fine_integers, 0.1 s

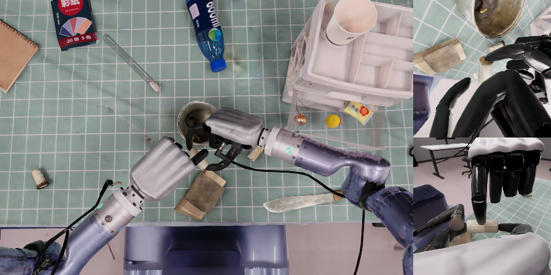R 378 1 154, -65 68 -35, 72 70 1, 49, tips 0 90 125, -12 130 146, -13 78 80, -33 85 79, -50 86 72. L 364 14 165, 1 -59 -81, 64 -62 46, 36, tips 15 93 120, 35 125 144, 29 86 80, 43 86 70, 61 88 61. Camera 347 -27 801, 11 2 -99, 3 -100 -2
37771,78,15354,-7619,-18138,-5404,4860,-7,9044,12545,-1178,13021,14642,-1323,7803,7967,-3303,8464,7899,-4969,8628,7181,36430,1378,16480,23843,8597,-2696,3579,1461,9269,12029,3542,12453,14379,2892,8643,7996,4327,8574,6993,6145,8768,6060

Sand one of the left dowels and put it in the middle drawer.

37075,-789,14067,-8606,-18787,-5373,0,-9,9039,12552,-1178,13019,14641,-1323,7803,7967,-3303,8464,7900,-4969,8628,7182,34639,2208,16278,22882,10511,-4392,4321,1436,9310,11951,3542,12432,14374,2891,8643,7996,4327,8574,6993,6147,8767,6064
